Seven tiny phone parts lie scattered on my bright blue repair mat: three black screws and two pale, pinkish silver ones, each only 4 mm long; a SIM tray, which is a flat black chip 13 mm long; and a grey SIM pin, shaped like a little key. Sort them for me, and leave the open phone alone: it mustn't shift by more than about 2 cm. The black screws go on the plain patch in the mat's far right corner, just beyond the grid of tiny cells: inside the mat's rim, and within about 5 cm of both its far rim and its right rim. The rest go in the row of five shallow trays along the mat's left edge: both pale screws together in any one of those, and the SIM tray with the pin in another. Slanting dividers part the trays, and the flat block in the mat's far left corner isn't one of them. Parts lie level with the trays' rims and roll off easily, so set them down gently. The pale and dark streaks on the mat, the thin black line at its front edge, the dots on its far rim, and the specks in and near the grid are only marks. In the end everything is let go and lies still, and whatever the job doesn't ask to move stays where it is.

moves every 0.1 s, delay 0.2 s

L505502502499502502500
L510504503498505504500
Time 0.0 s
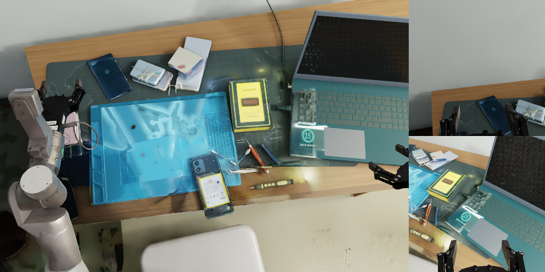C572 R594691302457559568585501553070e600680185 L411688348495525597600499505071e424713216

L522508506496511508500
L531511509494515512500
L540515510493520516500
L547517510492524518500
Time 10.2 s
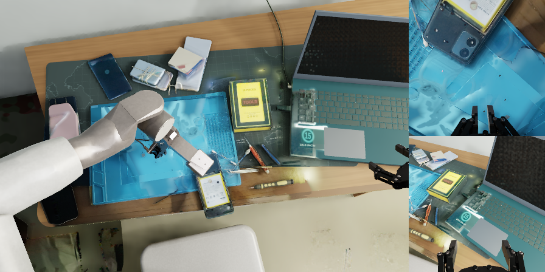C572 R594691302457559568585501553070e600680185 L474734320501600500438500421014e416633270

L534509504
L522510503
L514510501
L505510501
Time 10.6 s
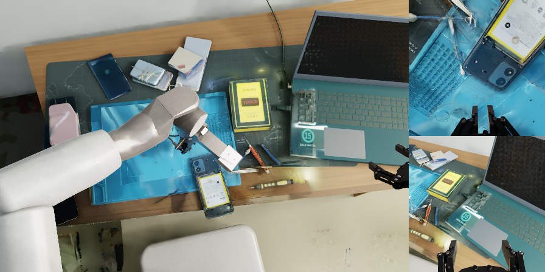C572 R594691302457559568585501553070e600680185 L487737323501600500438500421014e427637274

L502510500
L500509500
L500507500
L500504500
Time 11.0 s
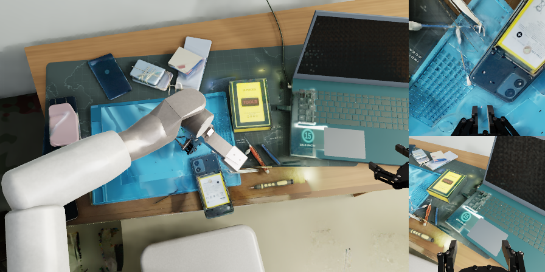C572 R594691302457559568585501553070e600680185 L489741323501600500439500421014e430640275

L500502500
L500502499
L500502499
L500502499
L500502499
L500502499
L500502499
L500502499
L500502499
L500502499
L500502499
L500502499
L500503499500501500491
L500504499500501500491
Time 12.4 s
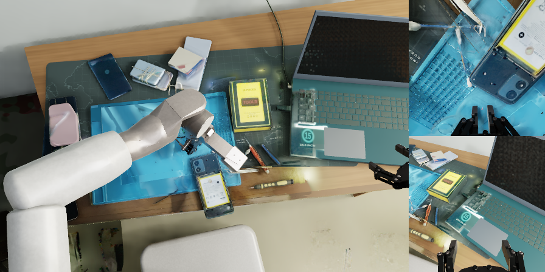C572 R594691302457559568585501553070e600680185 L489741323501600500439500421014e430640275

L499504499
hold
L500499500
L500496500
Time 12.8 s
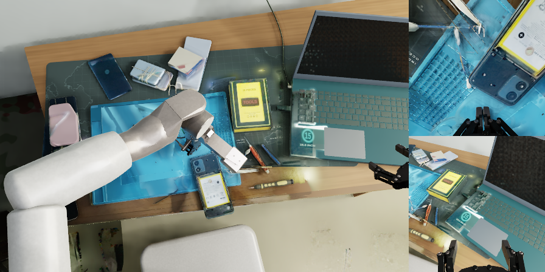C572 R594691302457559568585501553070e600680185 L489742323501600500438500421003e430640275

L500492500
L500489500
L500489501
L500492501
L500495501
L501497500
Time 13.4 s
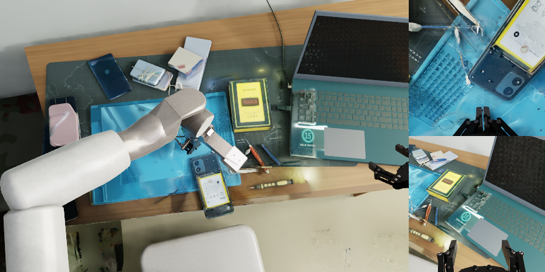C572 R594691302457559568585501553070e600680185 L488739323501600500438500422003e430639275

L501498500
L500498500
L500498500
L500498501
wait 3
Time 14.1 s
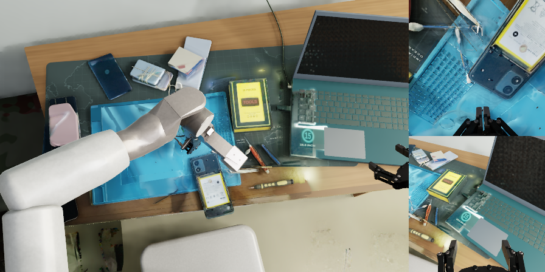C572 R594691302457559568585501553070e600680185 L489738323501600500438500422003e429638274

hold
L492496499500500500496
L484493498
L469492498500502500500
L458493496500504500509
L446495496500504501500
L441497494500504501500
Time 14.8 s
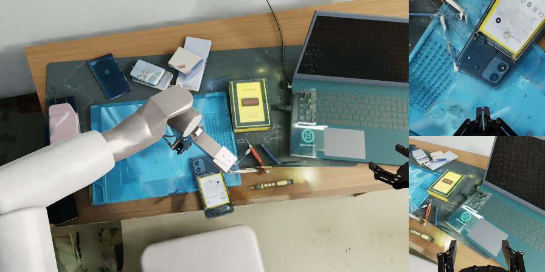C572 R594691302457559568585501553070e600680185 L478735322501600500436500423002e419635272

L437498494500504500500
L436499493500504500500
L437501493500504500500
L439503493500504500500
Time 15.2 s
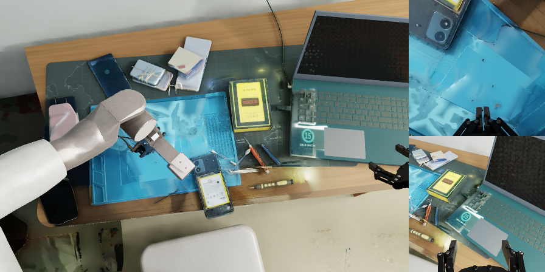C572 R594691302457559568585501553070e600680185 L456734319501600500431500427002e405631265

L445504494500503500500
L451505494500502500500
L460507495500502500500
L467508495499502500500
